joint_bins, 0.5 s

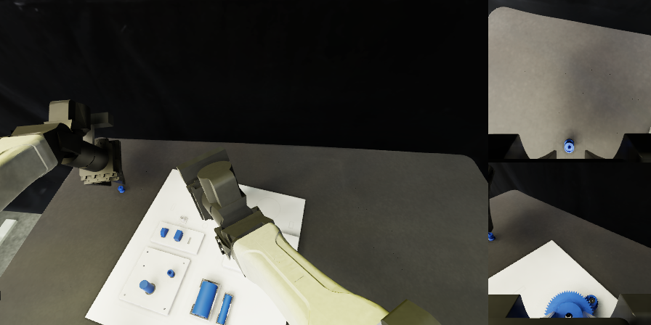R joints 36 129 91 9 -2 -1, 493 106 55, 69 53 -49, 61 -79 0, 30. L joints 12 134 115 -43 0 -1, 520 360 47, 47 10 -88, 23 -97 0, 33. Camera 198 -25 569, 62 9 -78, 10 -99 -3

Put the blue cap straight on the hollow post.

128 128 128 128 128 128 0 128 130 123 134 128 128 113
